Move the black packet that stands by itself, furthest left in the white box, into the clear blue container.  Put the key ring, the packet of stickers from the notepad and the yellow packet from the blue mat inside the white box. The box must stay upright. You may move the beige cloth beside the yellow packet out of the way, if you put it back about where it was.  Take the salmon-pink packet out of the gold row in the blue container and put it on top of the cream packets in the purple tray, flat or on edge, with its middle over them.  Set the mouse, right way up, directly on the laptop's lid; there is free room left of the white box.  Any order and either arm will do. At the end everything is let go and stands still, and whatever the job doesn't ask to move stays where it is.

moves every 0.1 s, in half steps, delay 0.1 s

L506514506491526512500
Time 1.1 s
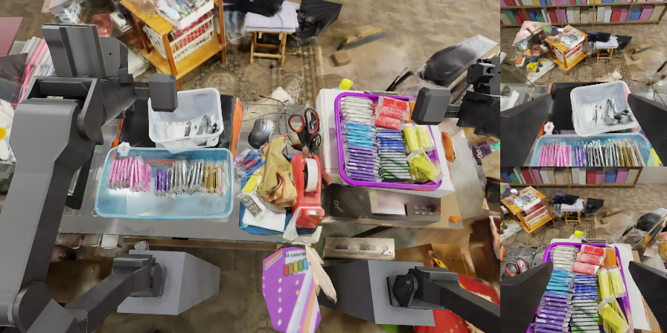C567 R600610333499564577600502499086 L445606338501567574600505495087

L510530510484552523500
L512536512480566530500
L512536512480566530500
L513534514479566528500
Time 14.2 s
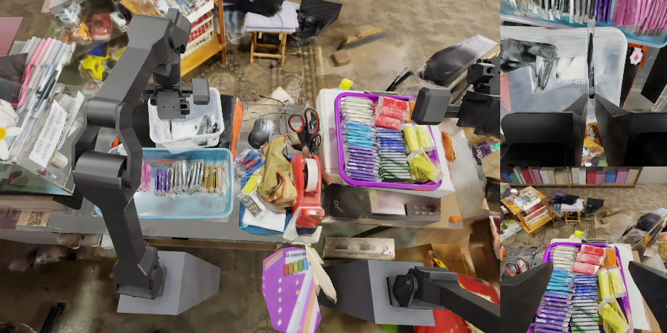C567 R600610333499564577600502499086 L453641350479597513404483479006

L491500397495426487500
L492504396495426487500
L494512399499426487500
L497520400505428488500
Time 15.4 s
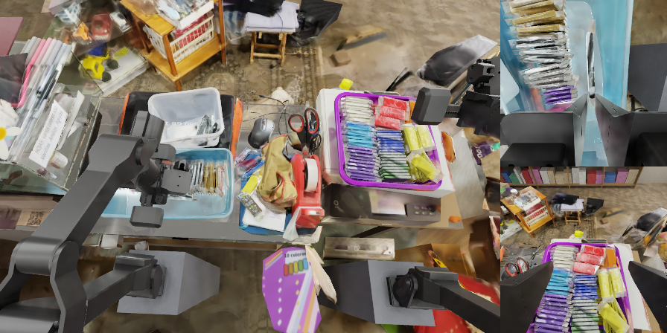C567 R600610333499564577600502499086 L449662299496600502494502400006

L499590503
L499584503
L500564504
L499552503
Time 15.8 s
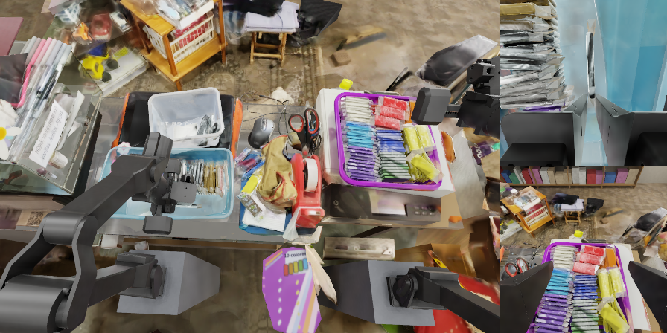C567 R600610333499564577600502499086 L449680300496600503494503400006

L499526503
L500508500
L501498506
L499498503
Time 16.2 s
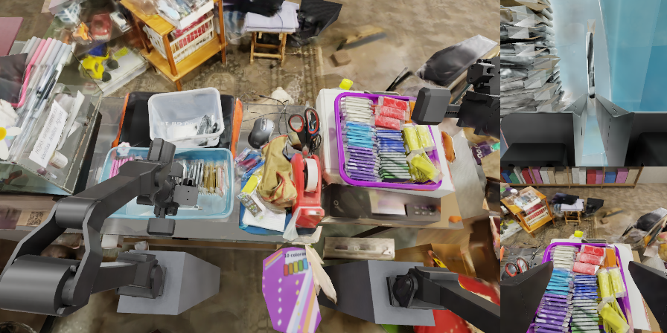C567 R600610333499564577600502499086 L449683299496600502493502400006

hold
L499498503
hold
L499498503502500499514
L501498502502500499511
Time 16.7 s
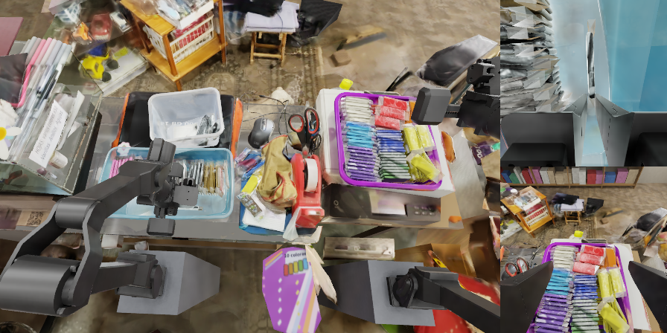C567 R600610333499564577600502499086 L449683299496600503494503400010

L500500500500500500507
hold
L497500499500500500505
L500500500
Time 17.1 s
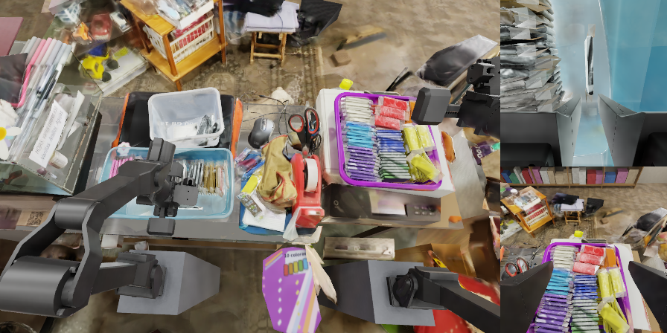C567 R600610333499564577600502499086 L449682300497600503494503400016

hold
hold
hold
hold
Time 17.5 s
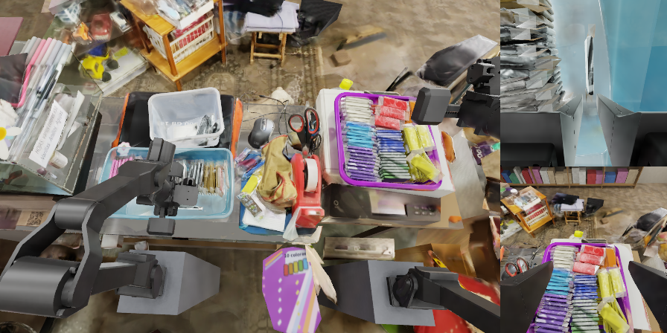C567 R600610333499564577600502499086 L450682300497600503493503400016

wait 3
L506462499
L511422498
L529406497
L544412495
L574426496
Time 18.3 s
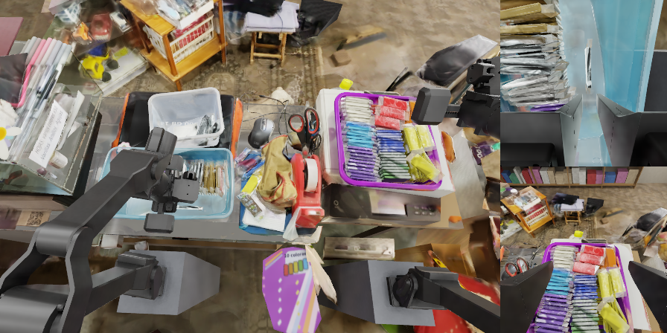C567 R600610333499564577600502499086 L455666299497600503493503400016

L594436494499500498500
L612458497505508497496
L616478500510514497500
L622496499511520498494
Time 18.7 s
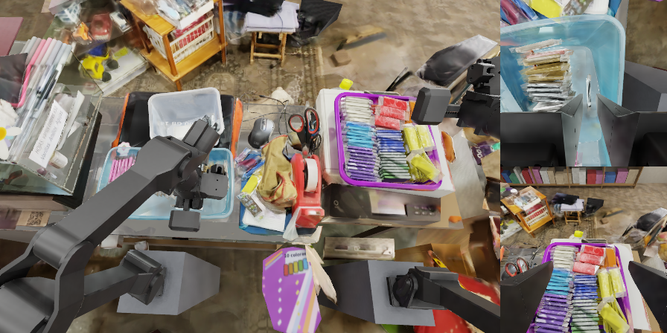C567 R600610333499564577600502499086 L476657298499600506488506401008

L624502502512520497500
L617510502512522497500
L612516502512522497500
L579542500511520498500
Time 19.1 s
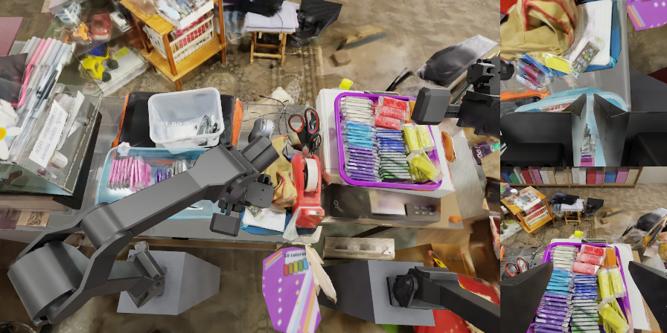C567 R600610333499564577600502499086 L499659298502599514473514405005

L551564500511518498500
L522576501506512499500
L512576500504508500500
L504546500
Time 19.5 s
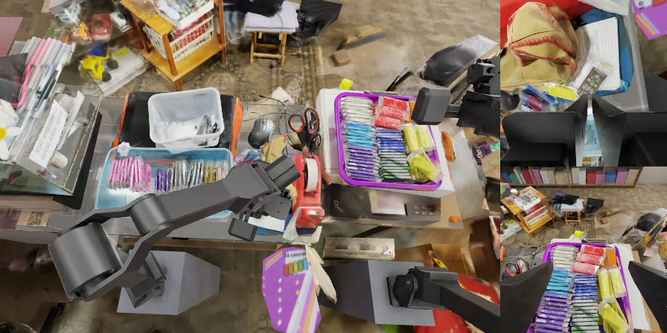C567 R600610333499564577600502499086 L506673298504598519465519408005

L500516500
hold
hold
hold
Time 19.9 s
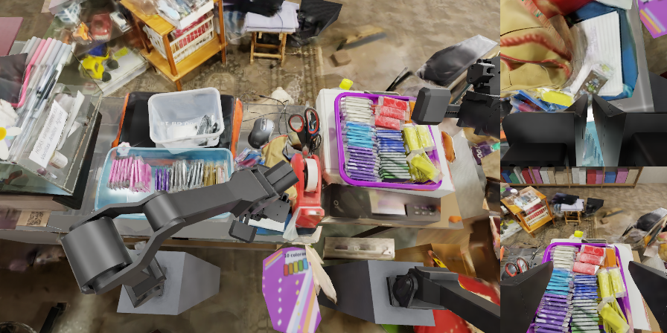C567 R600610333499564577600502499086 L506675298504598519465519408005

hold
L494528506
L486556513500502500500
L485562511
L492550507
L499526503
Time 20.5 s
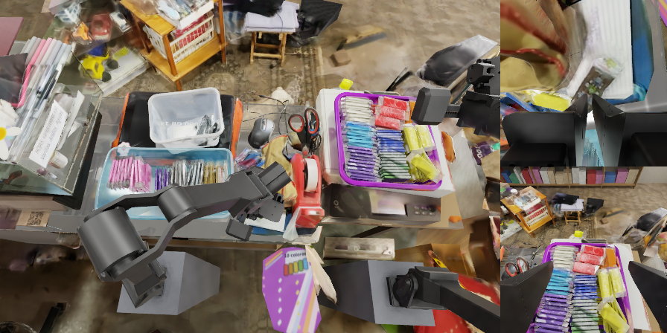C567 R600610333499564577600502499086 L504686301504598520464520409005

L499510498
hold
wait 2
L500504500
L500508500
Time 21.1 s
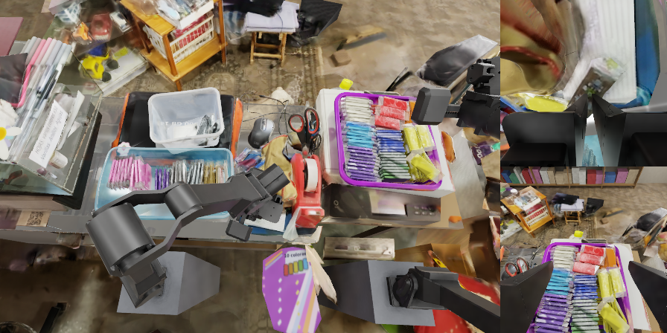C567 R600610333499564577600502499086 L504686300504598520464520409005

L500506500
L500500500
L500500500
hold
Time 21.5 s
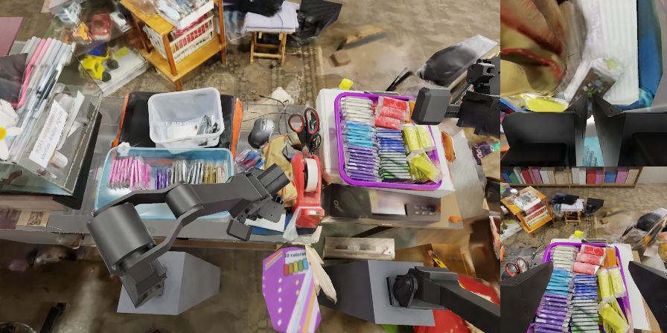C567 R600610333499564577600502499086 L505686301505598520464520409005

hold
hold
L500502488499472498500
L504502479499442498500
L504504472497428499500
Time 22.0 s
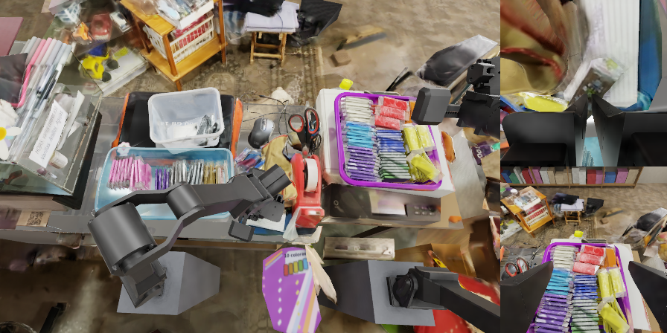C567 R600610333499564577600502499086 L505686299501598521488521403005

L504504475497428499500
L501504478496442498500
L502504483497454499500
L499502487497476502500
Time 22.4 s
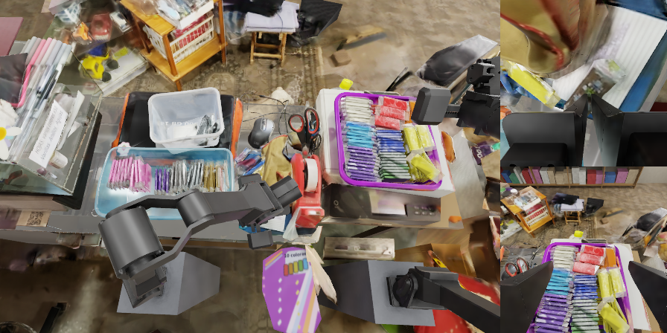C567 R600610333499564577600502499086 L506686295495598519525520405005

L499498491498492501500
L495488496496510500505
L496480500494520501505
L493480504488544503520
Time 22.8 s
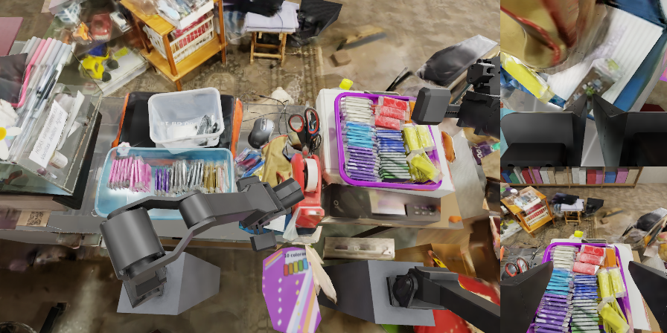C567 R600610333499564577600502499086 L505685294494599515520516403009

L493482504484562500517
L490486503481570499525
L490486503482570501515
L495492503489542502510
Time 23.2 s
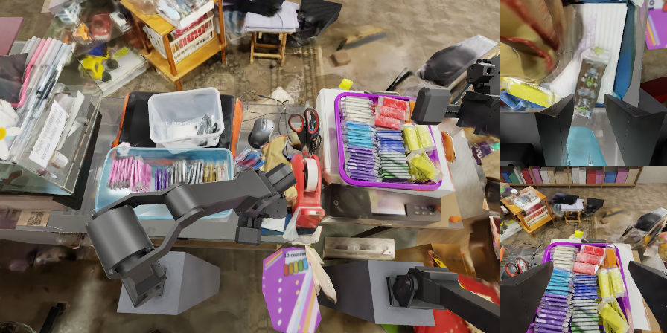C567 R600610333499564577600502499086 L504682296499600505476505403047

L498496501496514500500
hold
hold
hold
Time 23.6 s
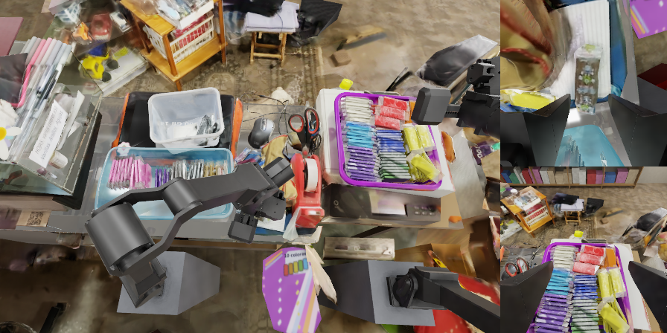C567 R600610333499564577600502499086 L504681296499600503470502405043

hold
L506514503501506502500
L512528505501512502500
L509530504500510500500
L503528501
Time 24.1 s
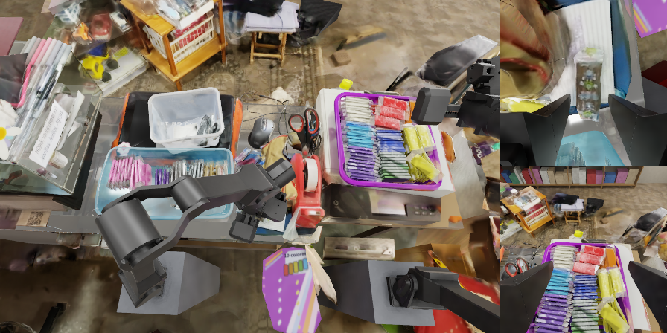C567 R600610333499564577600502499086 L505685296499600503464503407043

L500516500
L499508498
hold
hold
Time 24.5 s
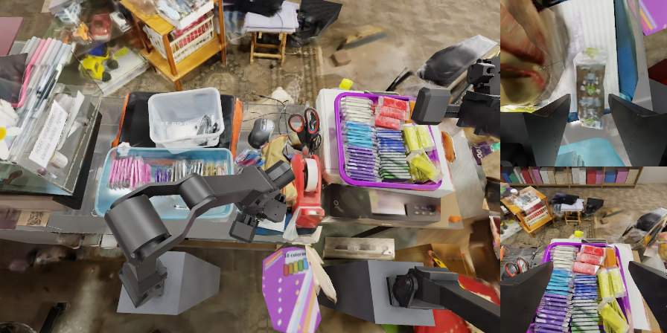C567 R600610333499564577600502499086 L505687297499600503464503407043

hold
L499504498
L497508499
L500508500
L500508500
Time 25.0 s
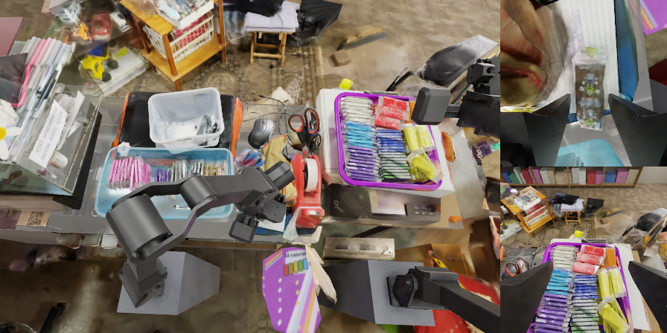C567 R600610333499564577600502499086 L505688296498600503464502407043

L500508500
L500500500
L500500500
L500500500
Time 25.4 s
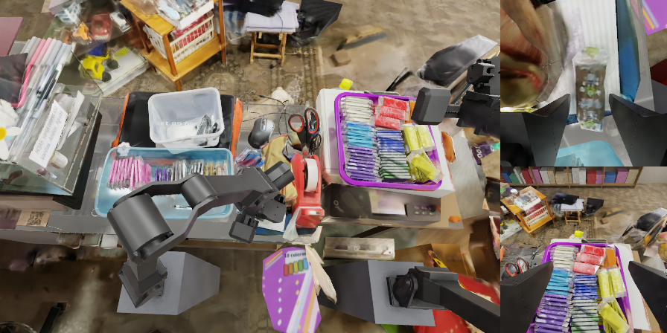C567 R600610333499564577600502499086 L505689297499600503464502407044

L500498500
L500496500
hold
L500498500500500500483
